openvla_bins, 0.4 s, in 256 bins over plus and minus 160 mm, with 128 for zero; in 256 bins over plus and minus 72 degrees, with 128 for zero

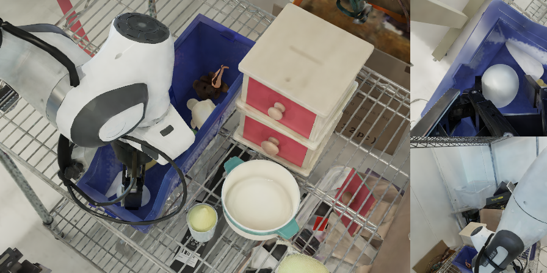R -120 90 958, -13 65 75, -5 -76 65, 54. Camera 917, 0 -47 -88

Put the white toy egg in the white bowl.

128 128 128 128 128 128 29
